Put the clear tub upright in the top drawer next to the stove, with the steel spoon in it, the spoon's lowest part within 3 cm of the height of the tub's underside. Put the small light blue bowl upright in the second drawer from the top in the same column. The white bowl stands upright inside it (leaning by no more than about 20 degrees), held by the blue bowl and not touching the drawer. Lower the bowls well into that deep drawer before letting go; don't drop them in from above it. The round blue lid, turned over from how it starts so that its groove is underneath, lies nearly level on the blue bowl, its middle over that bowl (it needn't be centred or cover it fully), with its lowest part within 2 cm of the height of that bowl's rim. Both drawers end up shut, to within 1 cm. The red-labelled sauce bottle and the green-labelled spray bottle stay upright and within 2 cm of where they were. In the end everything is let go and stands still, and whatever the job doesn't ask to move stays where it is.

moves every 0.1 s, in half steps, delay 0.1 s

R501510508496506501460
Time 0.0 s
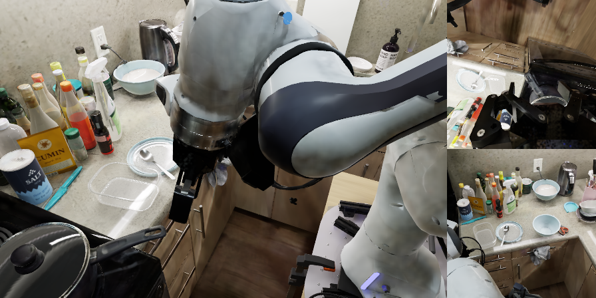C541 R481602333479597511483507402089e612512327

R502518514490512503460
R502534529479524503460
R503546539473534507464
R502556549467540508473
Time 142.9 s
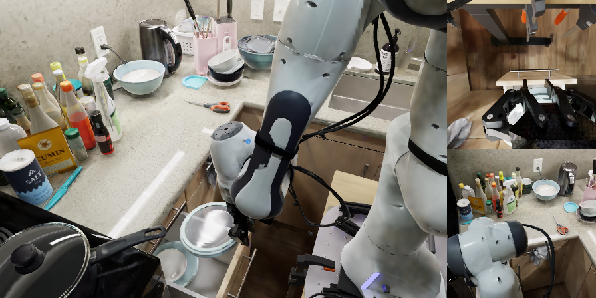C541 R515680364519598492459501409041e552514349

R481590488495498491490
R475598491493498491490
R479580493495498493490
R469580502494500497490
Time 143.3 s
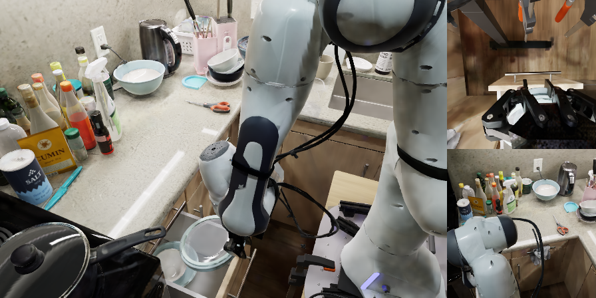C541 R513691361525596491459502409041e539523351

R460578513
R456574517496500499490
R445574523
R434572524
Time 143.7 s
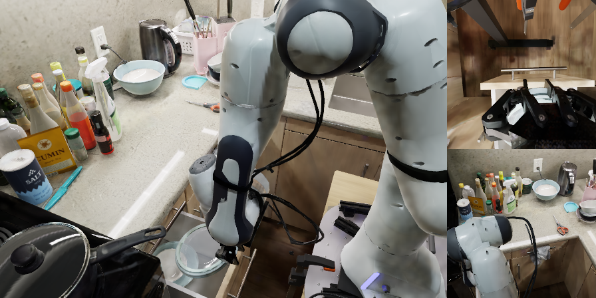C541 R507701363527596491459503409041e528532353

R443560521
R449566522497498506490
R455574521498498512490
R464566518498498512490
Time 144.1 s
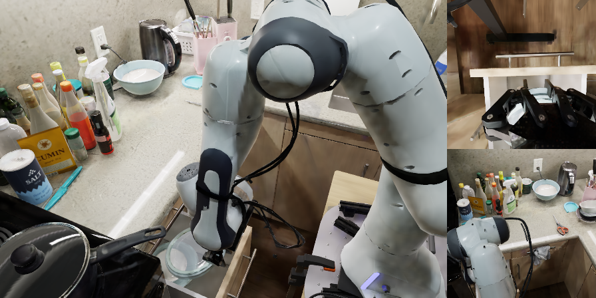C541 R499710366525596491459503409041e521541356

R470578512502500518490
R475586509505500525490
R481578504505498525490
R479582505505498523490
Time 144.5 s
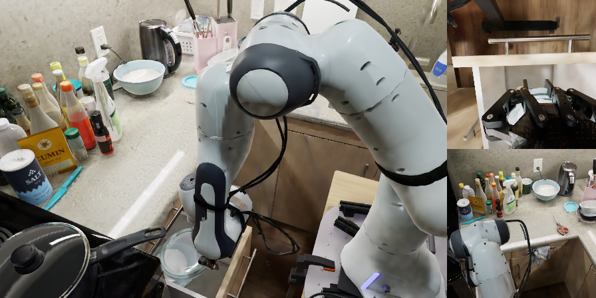C541 R493722369515599495459502409041e515552359

R470584512505498523490
R466570514506500519490
R457574519504500517490
R451576520504498515490
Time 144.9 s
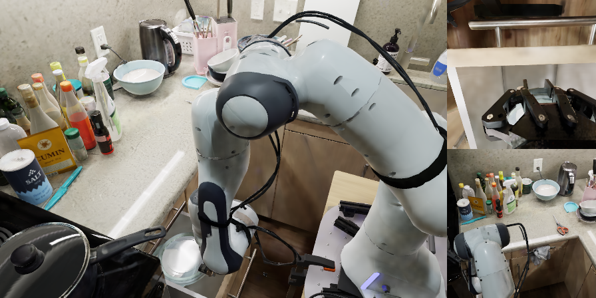C541 R490733370506600498459501409041e511563362

R458558517502498512490
R460554517501498508490
R459548519
R468532516
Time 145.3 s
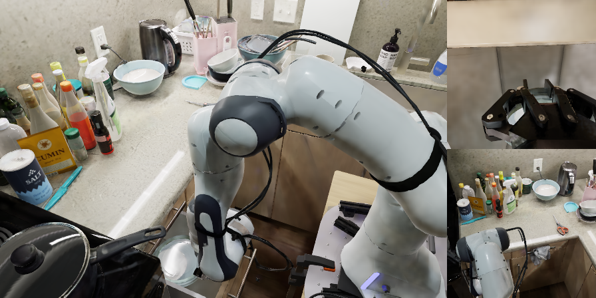C541 R485740372503600500458501409041e509571362

R470532516498498500490
R474530517
R476528517497498496490
R482528518497498496490
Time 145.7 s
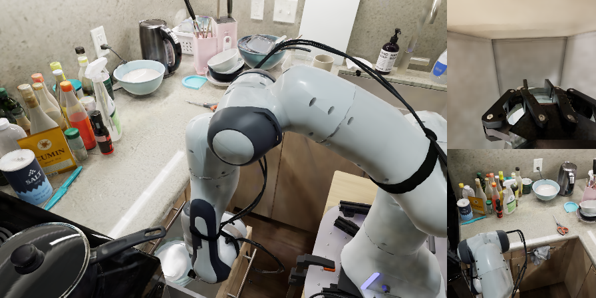C541 R479745373502600499458500409041e508577363

R488526515
R494526513
R499524510
R501524510
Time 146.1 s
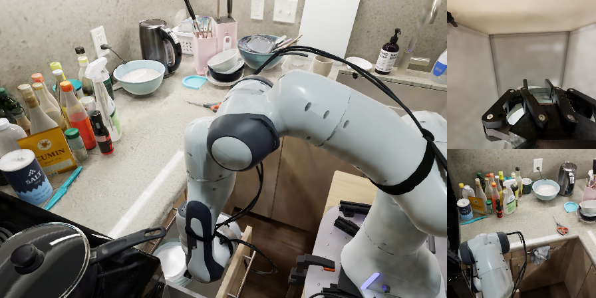C541 R477749374503600499458500409041e507580363

R503524508
R503518508
R503512508
R503506508
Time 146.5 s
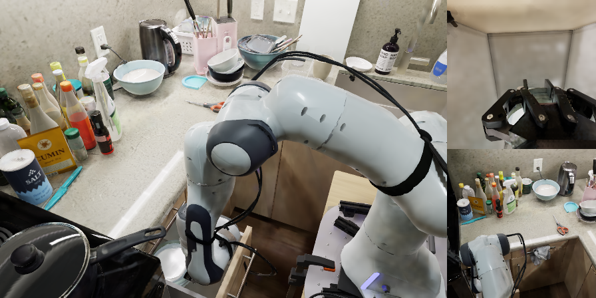C541 R477751374503600499458500409041e507583363

R503502508498496498520
R503500506498498498520
R503500504498498498520
R502500502500498500513
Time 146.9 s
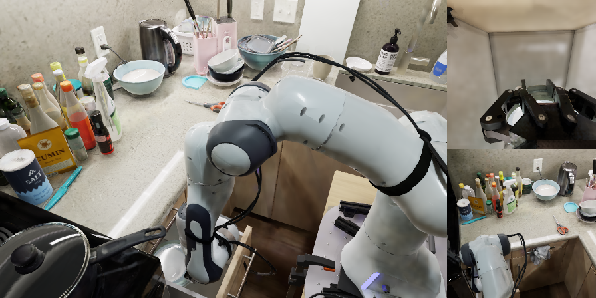C541 R477752375504600498459500409052e507583364

hold
hold
hold
hold
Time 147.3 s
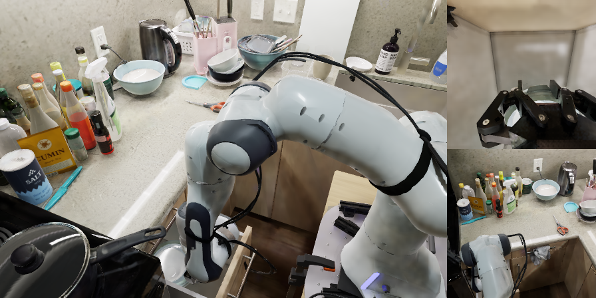C541 R478752376504600498460500409061e508582364

hold
R507476491
R512454485
R525418481500512500460
R535386480502524498460
R541366479502540498460
R543358477502550498460
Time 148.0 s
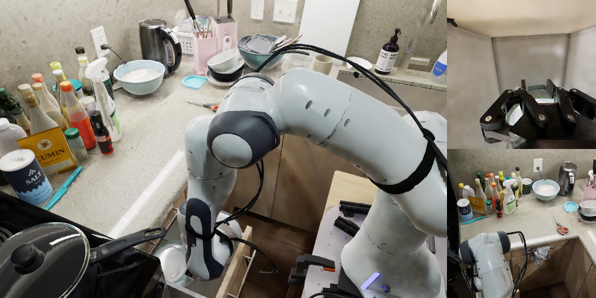C541 R480745375505600498455500411044e508577363

R548360474502554496461
R552366472502558496470
R556376469502558496479
R559384467503560494489
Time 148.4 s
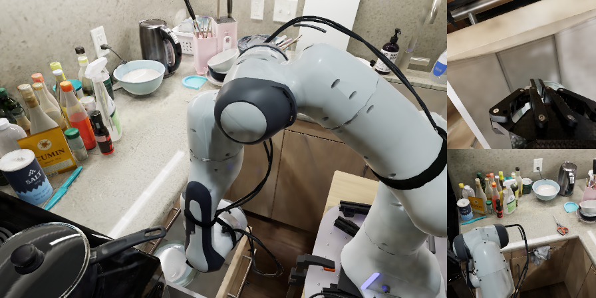C541 R484729373504600499434502425008e511561360

R559390465503560494500
R557392465503560494500
R559396467503560494500
R562398470503560494500
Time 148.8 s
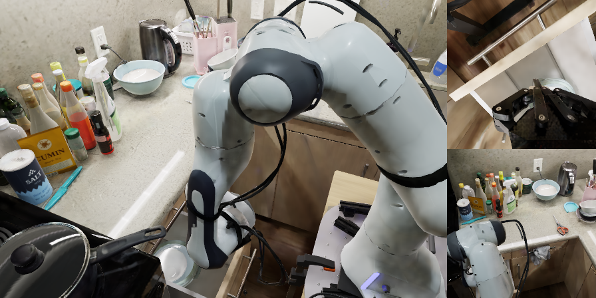C541 R489717369506600499416504446000e516548354

R572412469503560494500
R581424466503560494500
R594444461502560496500
R602460458502558496500
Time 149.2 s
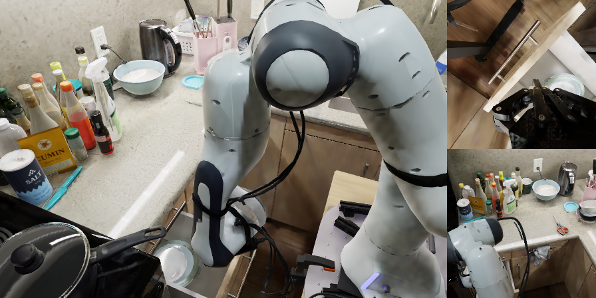C541 R499707364508600498403507475000e522538349

R578470470502544498500
R580476474504542499500
R580480474504546501500
R565480480504540501500
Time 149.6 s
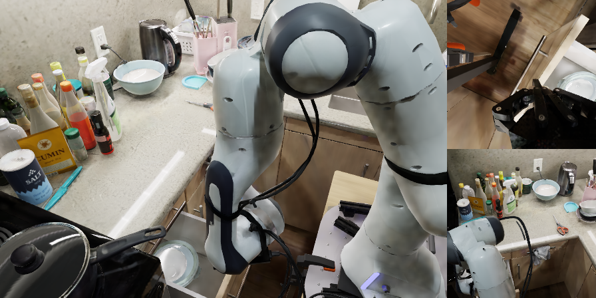C541 R509705359510599497401509494000e524536350

R571490479504544501500
R575500479506548499500
R565532482506548499500
R554562489506544499500e462600606
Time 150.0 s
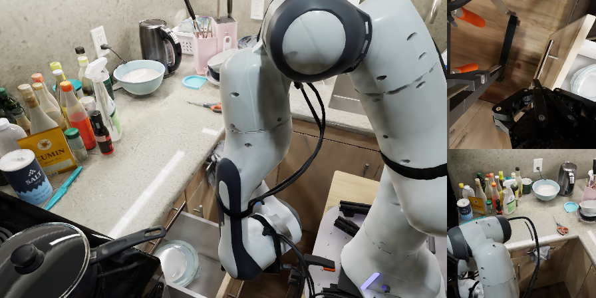C541 R519705355509599496401510514000e524537357

R537582493504540499500
R521600497502534498500
R502608498502530500500
R492584499502522502500
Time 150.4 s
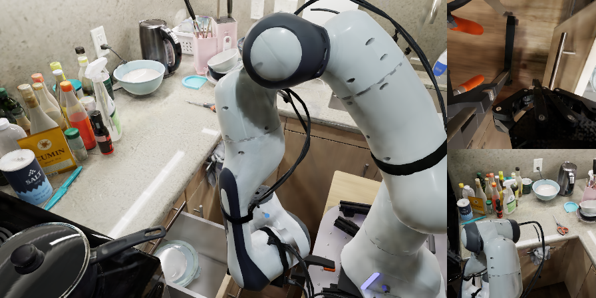C541 R525715354511599496405511531000e520550369

R479562503503516504500
R470540510503512504500e486540502
R458520517503508506500e489512489
R453508524505506507500
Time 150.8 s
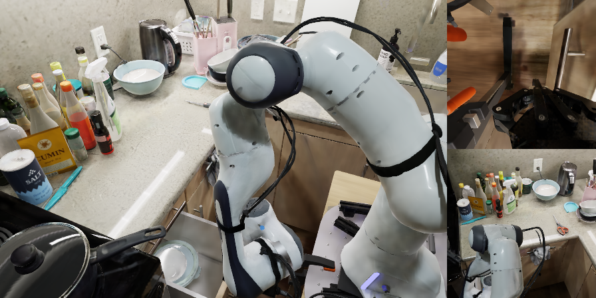C541 R522725354509599495408510538000e516562374

R455500523505504507500
R455498521503504506500
R449496524503502508500
R434494530505502511500
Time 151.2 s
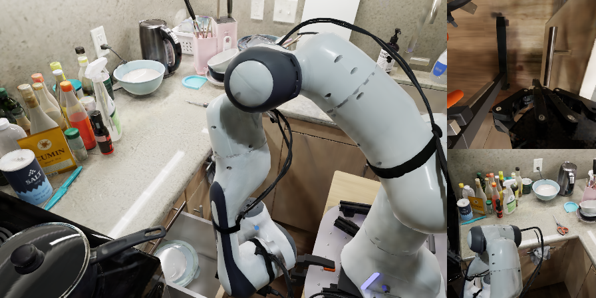C541 R518725356507600497408508539000e515562373

R408494541508502517500e498486482
R389496550509502521500
R399494546510502519500
R393492549509502521500
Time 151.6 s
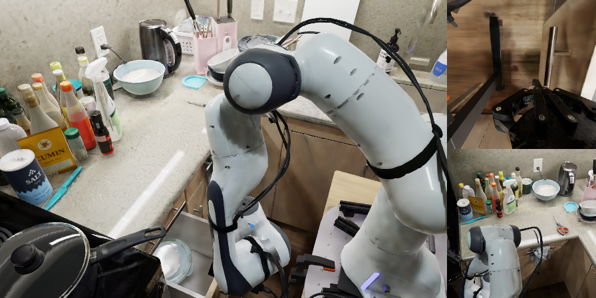C541 R511726359502600498408503539000e515563373

R391492549509502521500
R408492543510502519500e496498487
R401494546510502519500
R397494547511502522500
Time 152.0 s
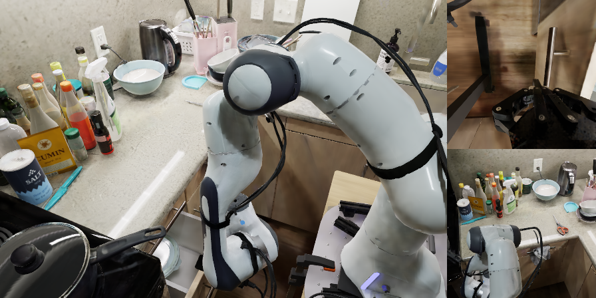C541 R499726364495600501408495539000e515563373

R410494543512502518500
R401496546512504520500
R395496549511504522500
R404496544511502522500
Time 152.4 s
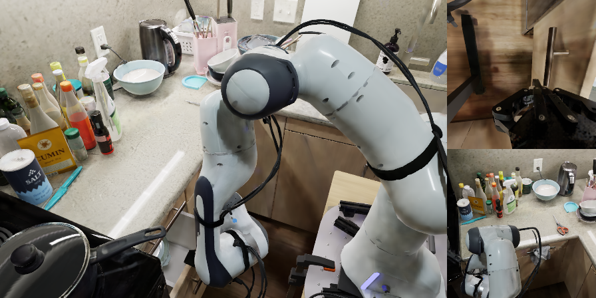C541 R489726368489599504408488538000e514564372

R397496547511502524500
R391498549513502524500
R408496543511504522500e489522493
R408496543509504521500
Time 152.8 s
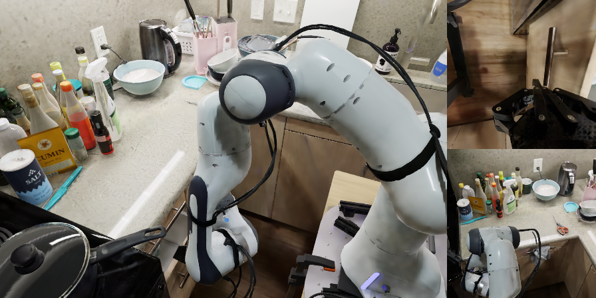C541 R477727374480598508410479538000e513567372

R414496540509502521500
R425496535510502519500
R429496533510502517500e489522489
R436496530508504515500e490520487
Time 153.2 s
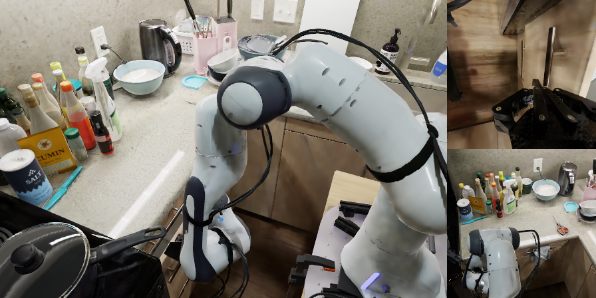C541 R469727377475596510411473537000e513569372

R442496527508504513500
R453494522506504513500
R457494519507502511500
R459494519505502511500
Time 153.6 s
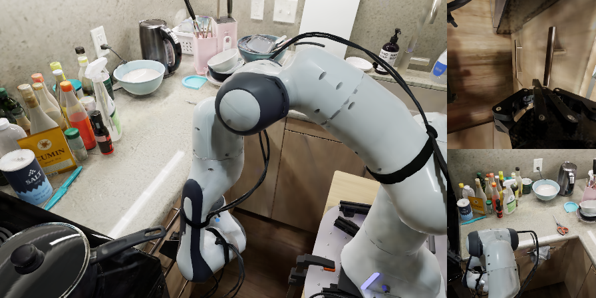C541 R464727379472595512412469537000e512571372

R459494519505502511500
R457494519505502511500
R455494521505502511500e492510485
R459494519505502511500e492508483
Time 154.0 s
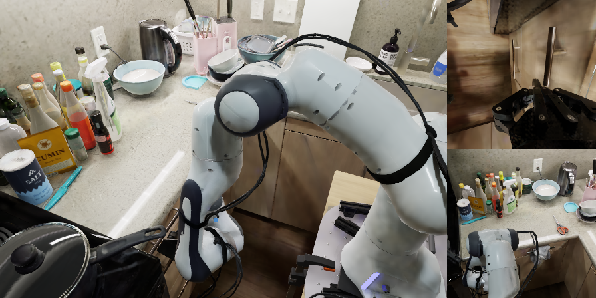C541 R462727380470595512413468537000e512572371

R466494516505502509500
R472492513505502509500
R475492509503502506500
R477492509503502506500
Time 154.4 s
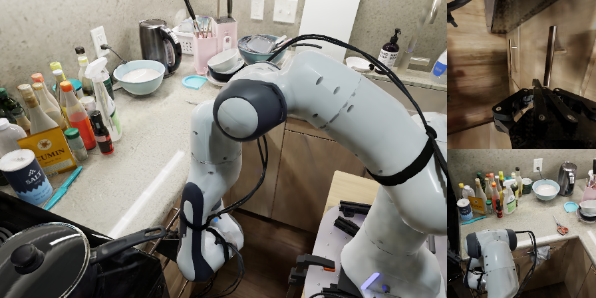C541 R460728381469594513413466536000e511572370

R477492509503502506500
R479492509503502506500
R481492508501502506500
R481490508501502506500
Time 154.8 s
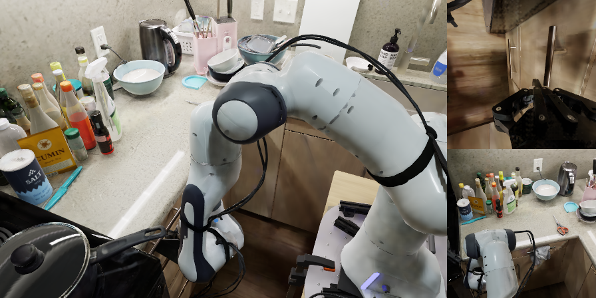C541 R460728381469594513414466537000e511572369

R481490508
R481490508
R504488499500500498500
R526484487497500494500
R549476478494500485540
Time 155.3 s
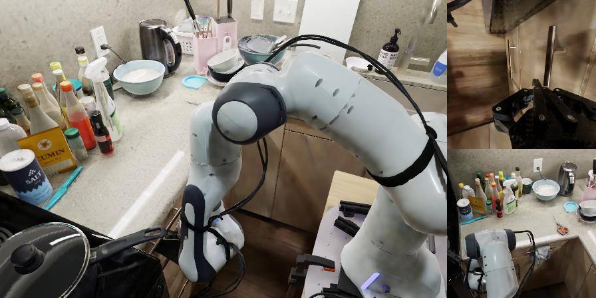C541 R460728381468594513414466537000e511572369

R568470470492500481540
R581466466491500477537
R583464466491502477528
R576468469491502479520
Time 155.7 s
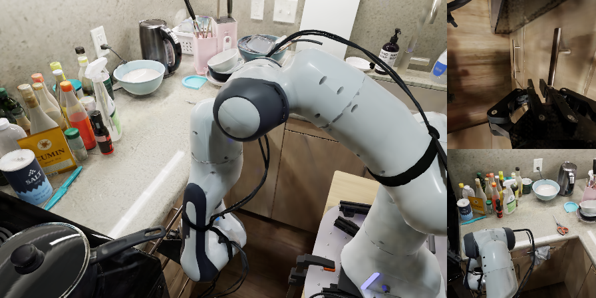C541 R464726379473596511412471537029e511568368

R572472473492502481511
R568474474492504483500
R565478478492504483500
R563478478492502483500
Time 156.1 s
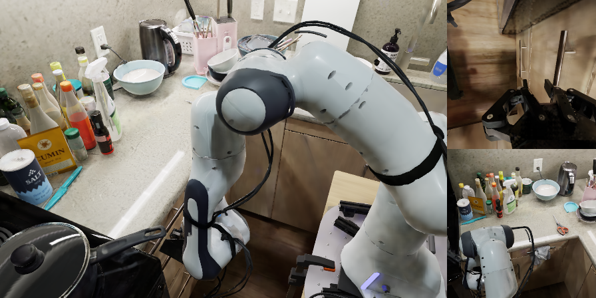C541 R468724377477597509411475537041e512564366

R561478479494502483500
R559478479494502485500
R557478477494502485500
R553480478494502487500
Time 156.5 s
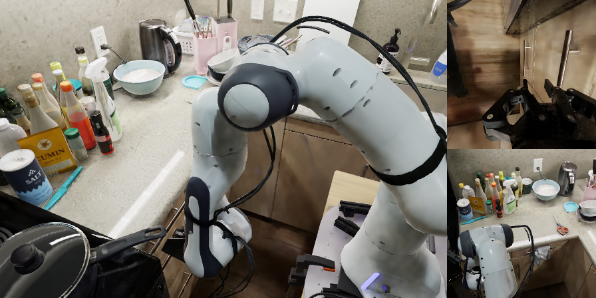C541 R471723376480598508410479537041e512561365

R549484482494504487500
R544486485495504489500
R542486487495504489500
R540488485495502489500
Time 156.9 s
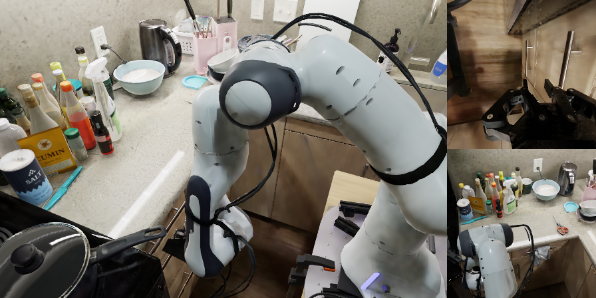C541 R472722375481598508410480538041e513560364

R540488485495502489500
R534488488497500492500
R523488493
R512492498
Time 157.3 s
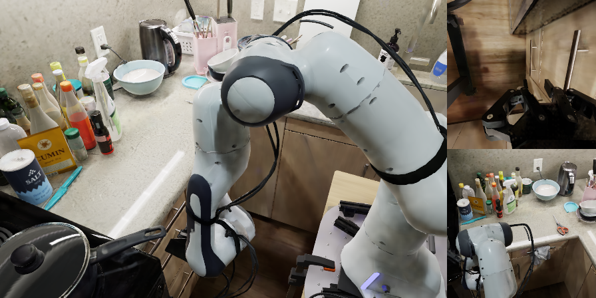C541 R476721374485599506410484540041e513558364

R504498501
hold
R498504504
R496506501
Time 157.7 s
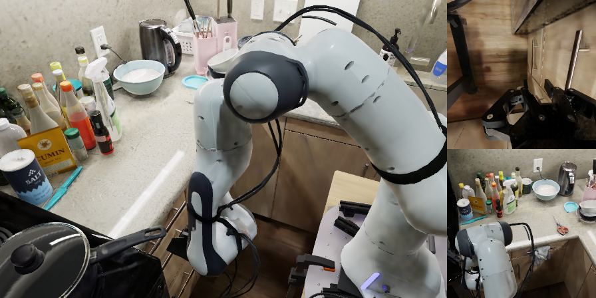C541 R478720373486599506409485539041e514556363

R496506501
R496506501
R496506501
R496506501
R496506501
R496506501
R496506501
R496506501
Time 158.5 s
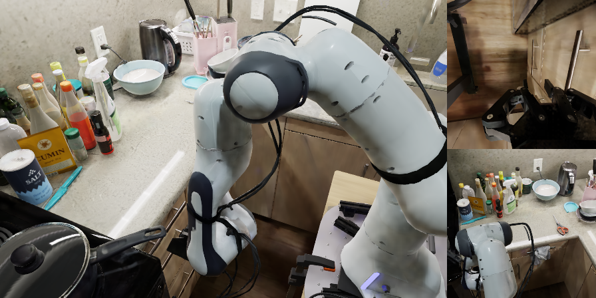C541 R478720374486599506409485539041e514556363

R498504500
hold
hold
hold
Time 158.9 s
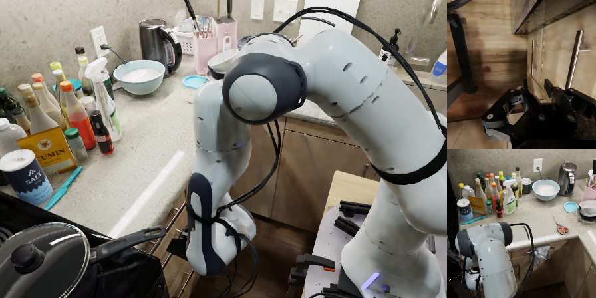C541 R477720374486599506409485539041e514557363

hold
hold
hold
hold
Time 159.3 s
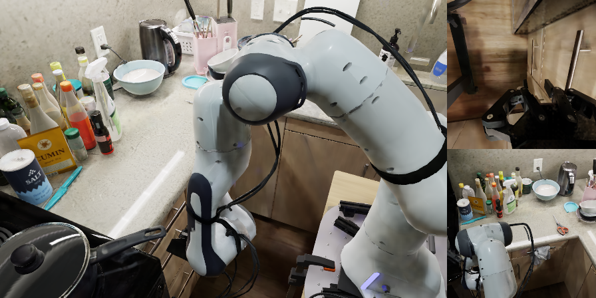C541 R477721374486599506409485539041e514557363

hold
hold
hold
hold
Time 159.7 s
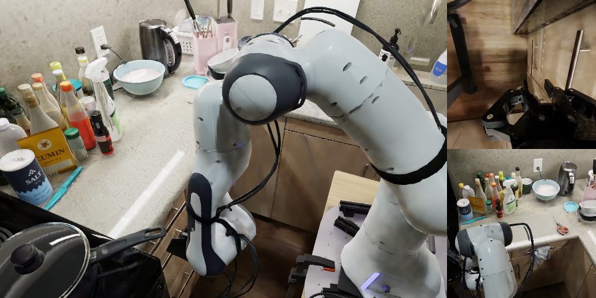C541 R477721374486599506409485539041e514557363

hold
hold
hold
hold
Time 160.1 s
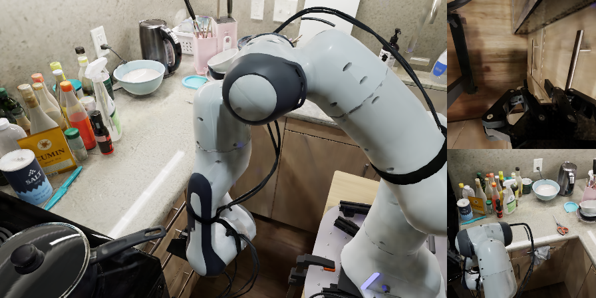C541 R477721374486599506409485539041e514557363

done
